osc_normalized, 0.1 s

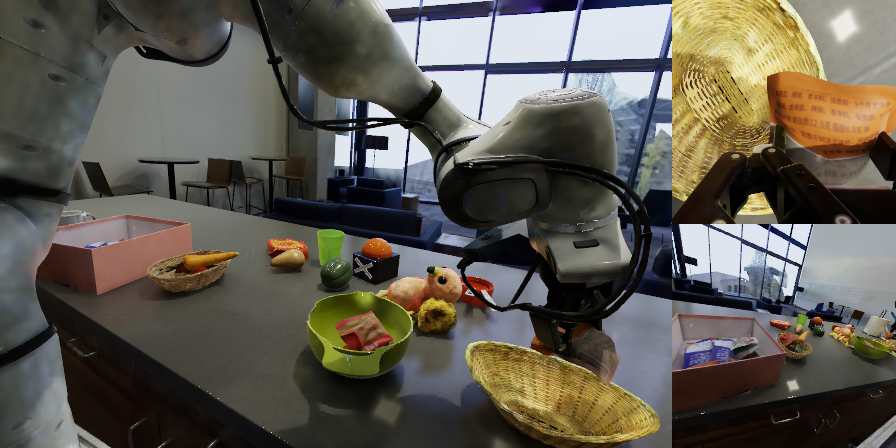R 392 -596 130, 32 -27 -91, 69 -59 42, 63. Camera -127 -444 382, 89 39 -23, 41 -91 4

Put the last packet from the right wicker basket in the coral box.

[0.001, -0.003, -0.007, 0.000, 0.000, 0.000, -0.43]
